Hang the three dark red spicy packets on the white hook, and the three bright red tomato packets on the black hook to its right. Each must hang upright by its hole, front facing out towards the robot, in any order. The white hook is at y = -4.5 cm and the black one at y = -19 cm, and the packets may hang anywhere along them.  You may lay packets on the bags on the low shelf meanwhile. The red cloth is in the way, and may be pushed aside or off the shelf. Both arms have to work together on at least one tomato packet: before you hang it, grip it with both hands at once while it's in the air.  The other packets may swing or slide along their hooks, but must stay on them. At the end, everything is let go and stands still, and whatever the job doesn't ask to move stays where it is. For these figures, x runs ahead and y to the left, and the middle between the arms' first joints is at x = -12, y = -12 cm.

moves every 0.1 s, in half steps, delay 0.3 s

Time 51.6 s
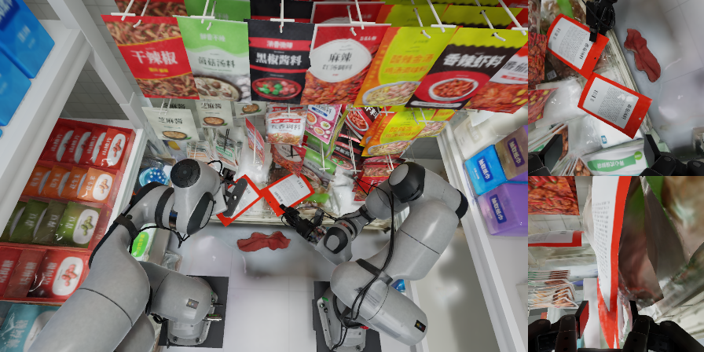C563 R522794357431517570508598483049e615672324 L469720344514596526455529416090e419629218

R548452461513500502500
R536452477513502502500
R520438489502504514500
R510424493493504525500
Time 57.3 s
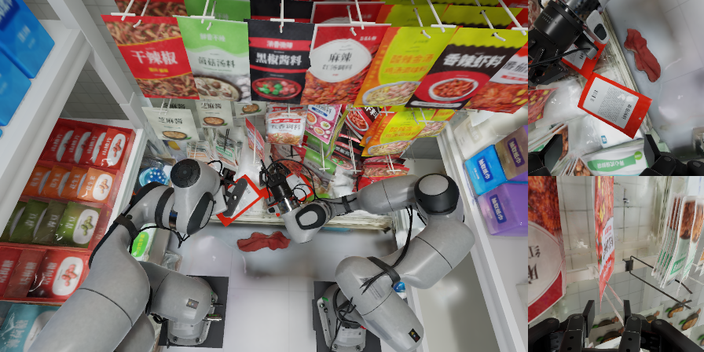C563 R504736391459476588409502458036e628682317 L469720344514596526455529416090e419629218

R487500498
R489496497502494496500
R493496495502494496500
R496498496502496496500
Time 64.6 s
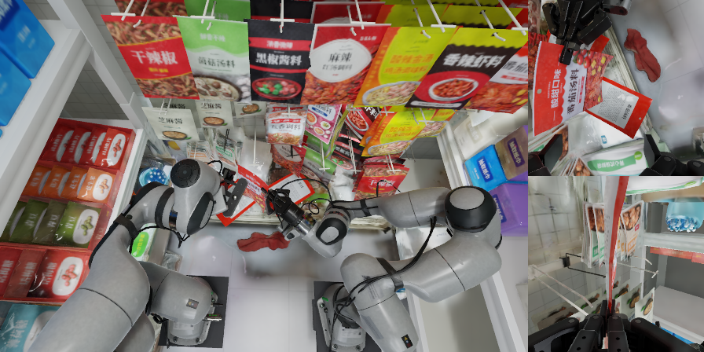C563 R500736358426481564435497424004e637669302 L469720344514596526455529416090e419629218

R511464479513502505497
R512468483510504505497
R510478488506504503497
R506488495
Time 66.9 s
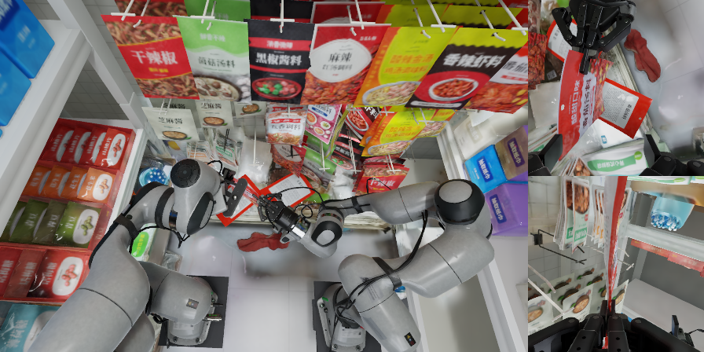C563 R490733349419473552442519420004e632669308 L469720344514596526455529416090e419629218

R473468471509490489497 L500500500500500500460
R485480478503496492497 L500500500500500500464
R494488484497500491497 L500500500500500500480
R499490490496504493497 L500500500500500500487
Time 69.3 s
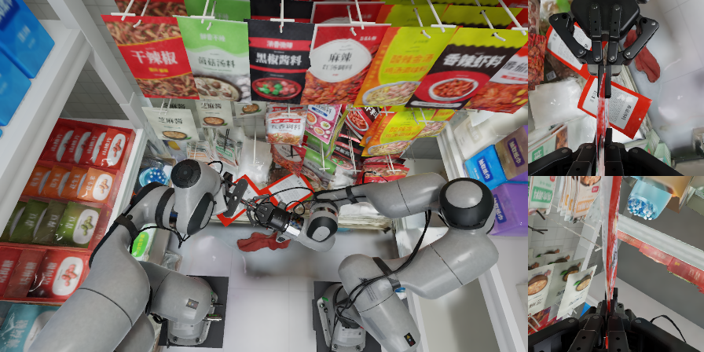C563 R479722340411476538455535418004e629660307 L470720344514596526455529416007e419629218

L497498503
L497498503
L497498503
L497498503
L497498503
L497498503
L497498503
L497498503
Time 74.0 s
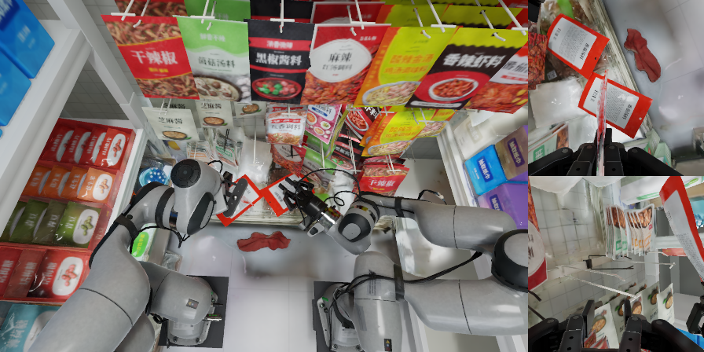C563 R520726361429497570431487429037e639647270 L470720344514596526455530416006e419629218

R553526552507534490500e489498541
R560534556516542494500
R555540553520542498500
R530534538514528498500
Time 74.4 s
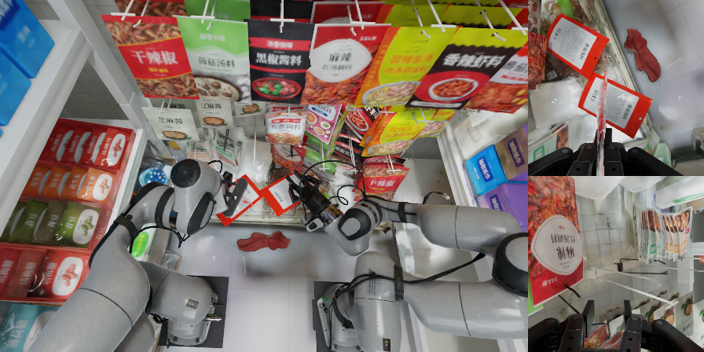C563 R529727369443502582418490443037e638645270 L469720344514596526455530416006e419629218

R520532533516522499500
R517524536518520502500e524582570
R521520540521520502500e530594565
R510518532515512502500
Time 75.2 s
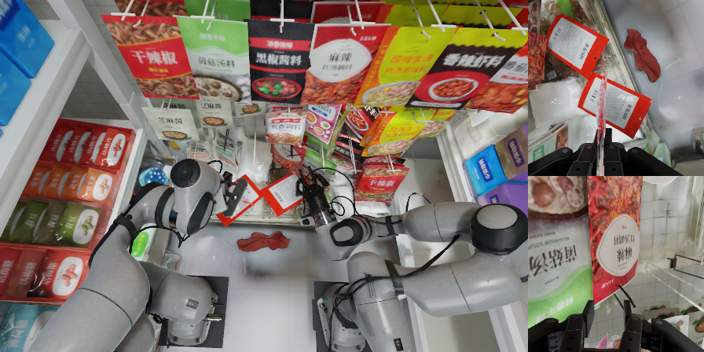C563 R542734378471487595404499470037e642658285 L469720344514596526455529416006e419629218

R501510521514506501500e507560531
R499510520514506501500
R498510518513506502500
R494508514508502500500
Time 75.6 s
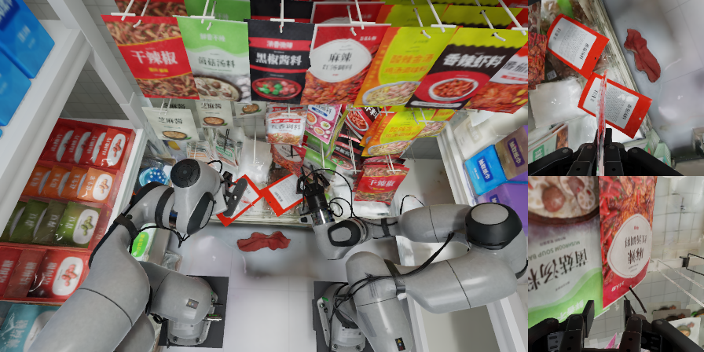C563 R545735381477482596403499476037e644667288 L469720344514596526455529416006e419629218

R488506511506498500500
R487502507504496499500
R488500505506496497500
R487500504506496497500
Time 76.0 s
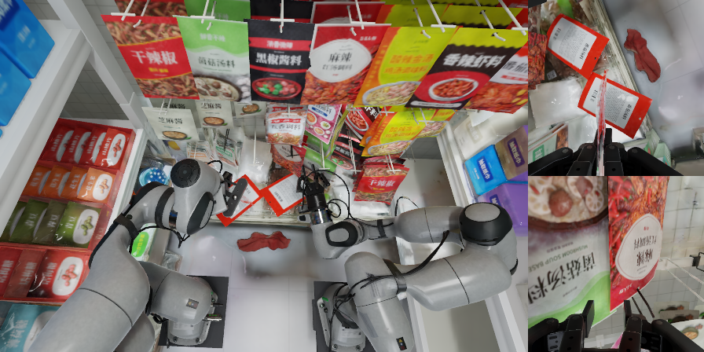C563 R546737383482478596402499481037e646673290 L469720344514596526455529416006e419629218

R487500504506494497500
R489502502504496499500
R491502503
R496500501
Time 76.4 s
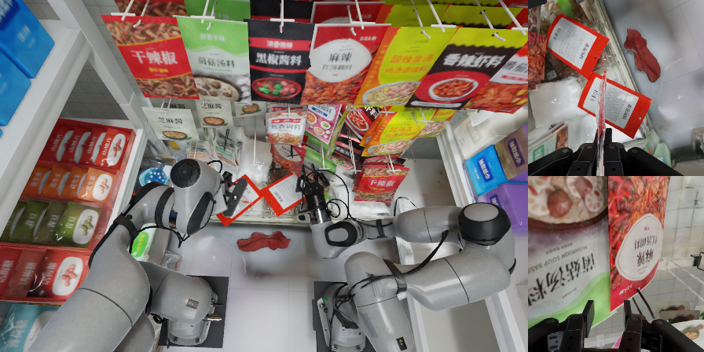C563 R546737383482477596402499481037e646675291 L469720344514596526455529416006e419629218

hold
hold
R504500499
R504500499
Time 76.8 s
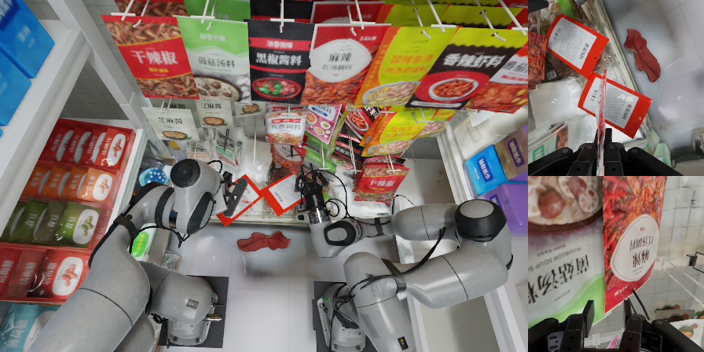C563 R544737383480476595402500479037e645675293 L469720344514596526455529416006e419629218

R504500499
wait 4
R499498517
R497498532
R494498549
R488500563
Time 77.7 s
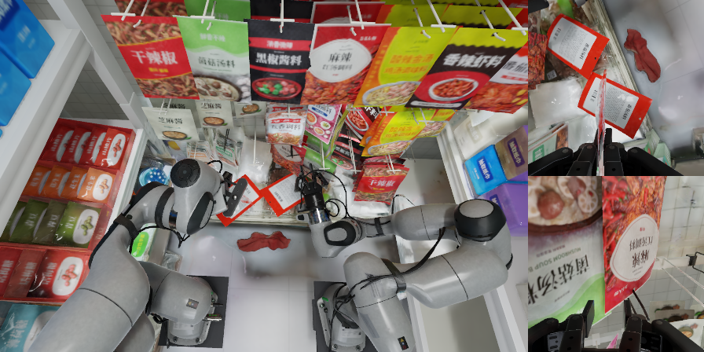C563 R544737383480476595402500479037e645675293 L469720344514596526455529416006e419629218

R483504552
R480508537494498500500
R462510541493498498500
R443510550493498498500
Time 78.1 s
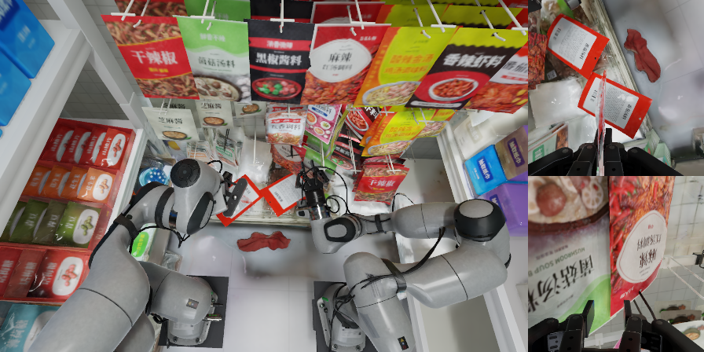C563 R546736388481473594402500480037e644676294 L469720344514596526455529416006e419629218

R437510547493486498500
R436510540494474497500
R445512529494466497500
R455508522496460496500
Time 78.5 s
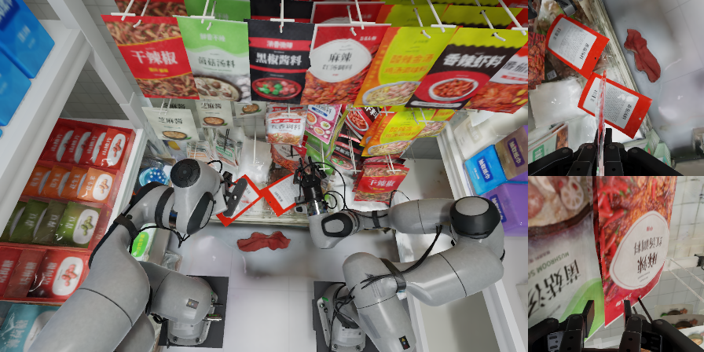C563 R543736392480473594402499479037e643677297 L469720344514596526455529416006e419629218

R468500513499468496500
R478496509499478493500
R483492505499486493500
R482492501499490493500
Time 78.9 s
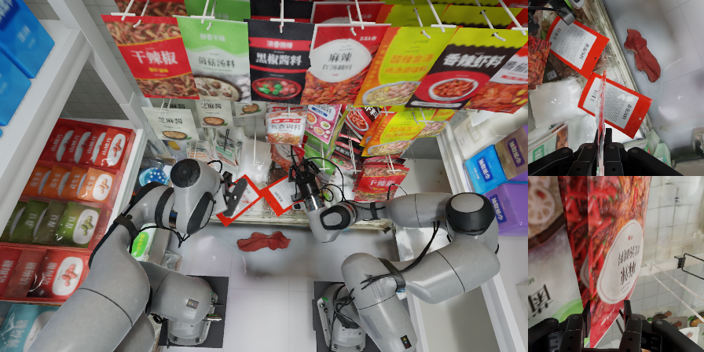C563 R536738396468475591406497466037e641677300 L469720344514596526455529416006e419629218

R482490501500492494464
R482490501500492494464
R484490501499492496467
R487492501499494496485
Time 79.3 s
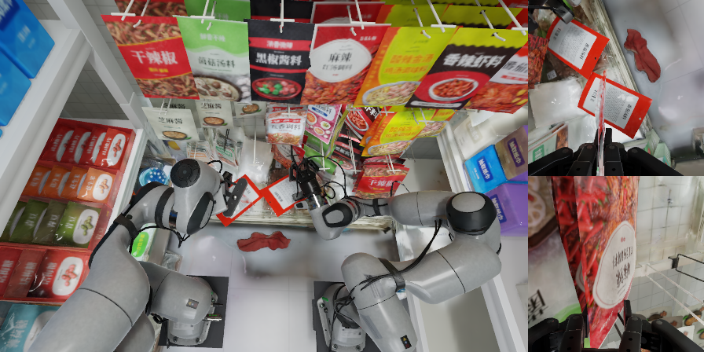C563 R536738397464475590407498463035e641675300 L469720344514596526455529416006e419629218

R497494503500498497494
R500494503500500497495
R499492493
R496488481
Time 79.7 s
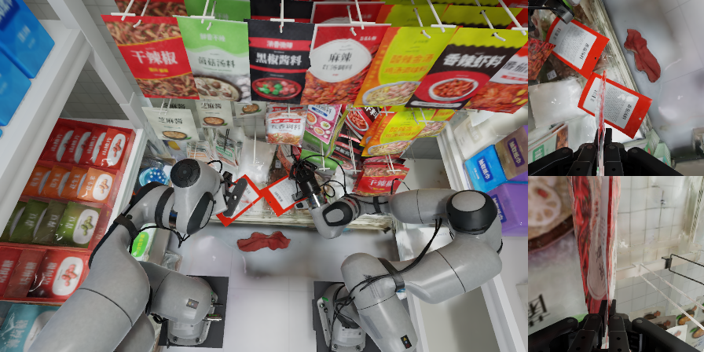C563 R534738396460476589409499459006e640673300 L469720344514596526455529416006e419629218

R499488460500488500496
R501486439499472501496
R504486419500458500496
R508488403501448499496
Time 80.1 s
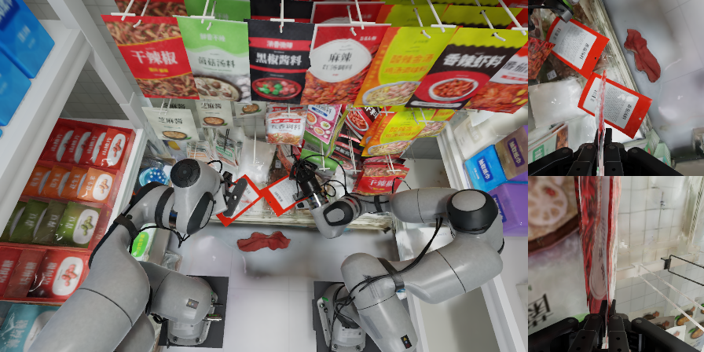C563 R534738396460476588409500458005e640670299 L469720344514596526455529416006e419629218

R505492414502460496496
R500496435500476497496
R498490450500484500496
R499484455501484501496
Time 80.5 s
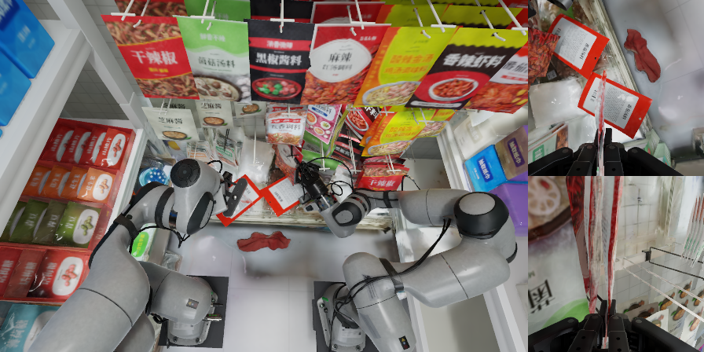C563 R535737390444475579418499442005e640664295 L469720344514596526455529416006e419629218

R501480448501480501496
R501478442504478502496
R501476436504480502496
R500476435504482502496
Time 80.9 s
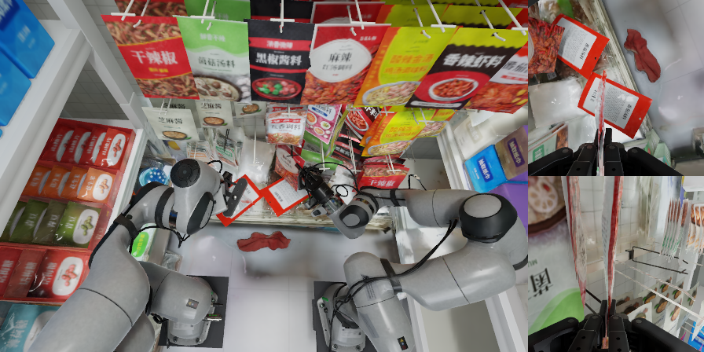C563 R535736384436477573425499434005e638657291 L469720344514596526455529416006e419629218

R500480418503488503496
R506482407503494503496
R512482410
R521482405504502504496
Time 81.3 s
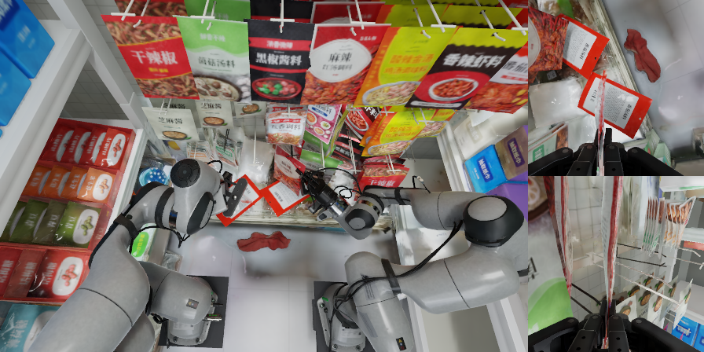C563 R535735376428478566432500426005e637653288 L469720344514596526455529416006e419629218

R525482403505502506496
R525482400507502507496
R509480401507502507496
R494480405507500507496
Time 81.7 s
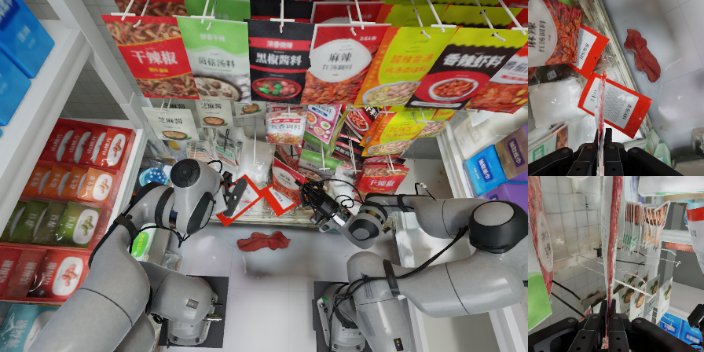C563 R534736363425480563436499423005e637649283 L469720344514596526455529416006e419629218

R486476420508500506496
R461474452511496506496
R441472481511494506496
R443474498511494506496
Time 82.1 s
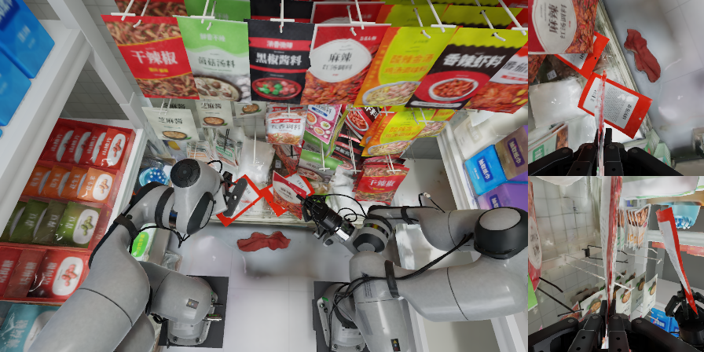C563 R534737349423481560439498421005e637646278 L469720344514596526455529416006e419629218

R425476510511492506496
R413480524510492507496
R427484527510496507496
R423484541510500507496
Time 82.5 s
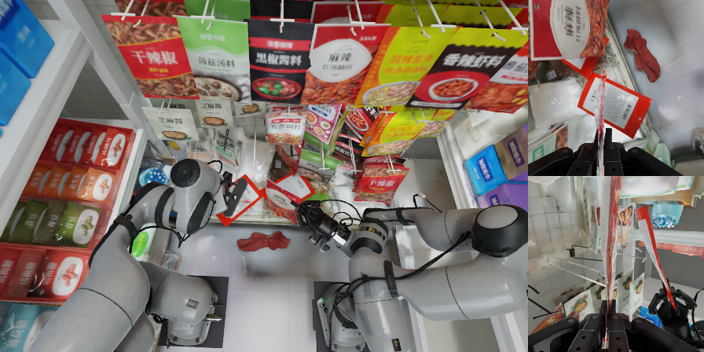C563 R527736344419480555444498417005e635646280 L469720344514596526455529415006e419629218

R422484554508504509496
R440484550508508509496
R444484557507514510496
R454486562505518509496
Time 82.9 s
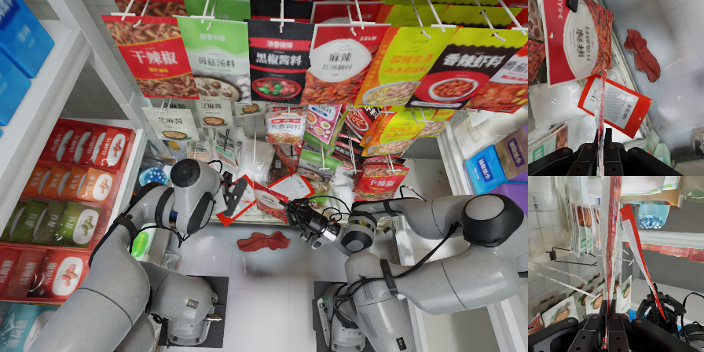C563 R516735345415481549450499413005e633648288 L469720344514596526455529415006e419629218

R459486565505522509496
R470486553507518507496e530578527
R474486549507518507496
R480488546505518509496
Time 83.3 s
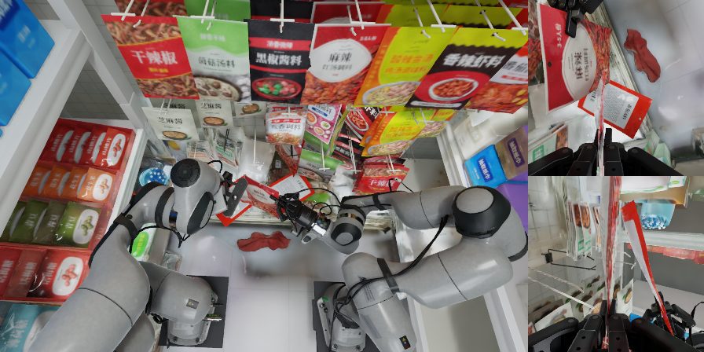C563 R508735350416480551448499414005e633653296 L469720344514596526455529415006e419629218

R483486546504518507496
R484488542504518507496
R484488539504516507496
R484488536505516506496
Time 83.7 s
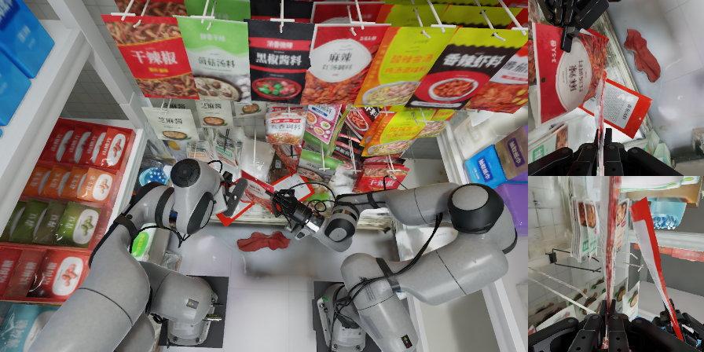C563 R504735355418479554445500417005e633657299 L469720344514596526455529416006e419629218

R484488536505516506496
R484488536505516506496
R489486532504514507496
R492486527504512507496
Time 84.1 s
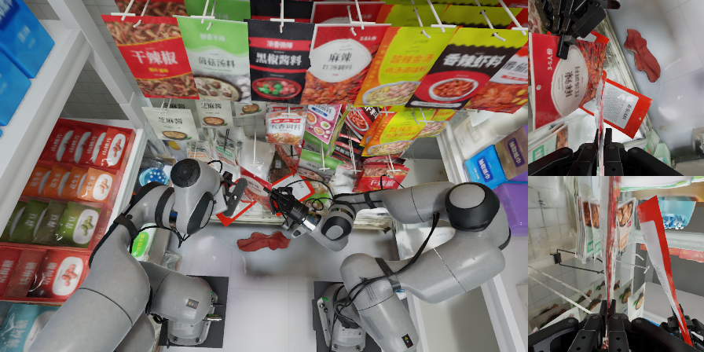C563 R502735358420479557442500419005e633660301 L469720344514596526455529416006e419629218

R495486524504512507496
R498488521504510504496
R498488521504510504496
R498488521504510504496
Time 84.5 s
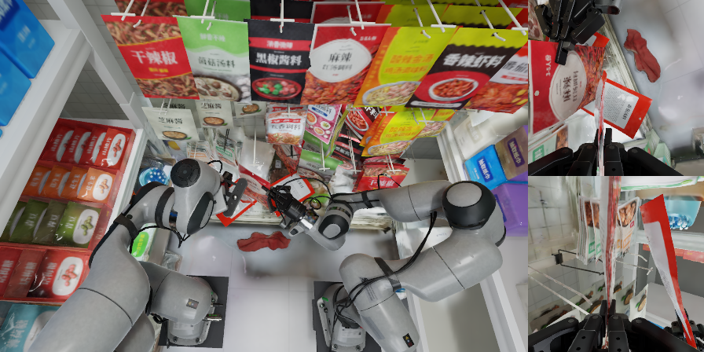C563 R501735359421479558441500419005e633662303 L469720344514596526455529416006e419629218

R497488517503510506496
R498490510503508506496
R498494504500506506496
R501496501
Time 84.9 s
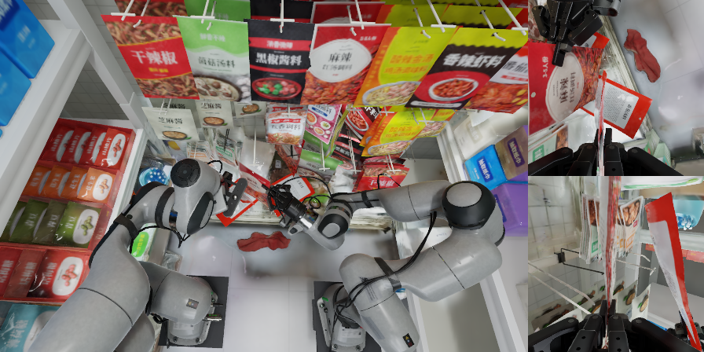C563 R501734361422478559439501421005e633663303 L469720344514596526455529416006e419629218

R506498500
R508500500
R510502499
R509502497
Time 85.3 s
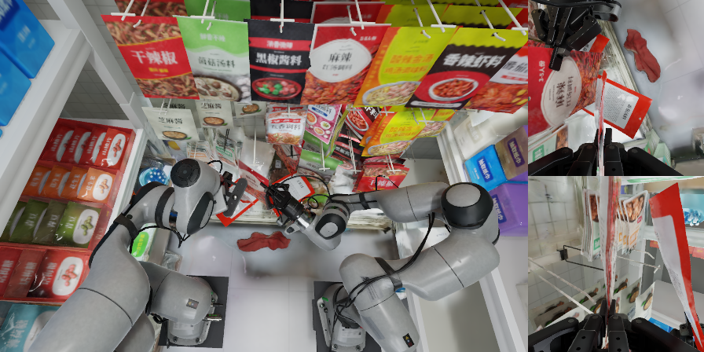C563 R499733362425476561437500422005e635667304 L469720344514596526455529416006e419629218

R506502497
R503502494
R500502492
R499502493
